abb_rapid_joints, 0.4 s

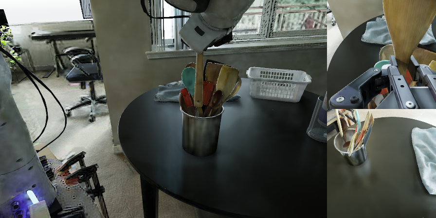R joints -13 -7 -25 -129 62 108 65, 516 -150 359, 55 66 -52, 76 -65 -2, 22. Camera -6 -571 497, 59 67 -45, 74 -67 -3
MoveAbsJ [-12.7,-6.6,-25.4,-129.0,61.9,108.5,65.1], vmax, fine, tool0;
g_MoveTo 21.8;

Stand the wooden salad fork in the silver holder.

MoveAbsJ [-12.3,-4.2,-25.5,-126.0,64.5,106.9,66.7], vmax, fine, tool0;
g_MoveTo 0.4;
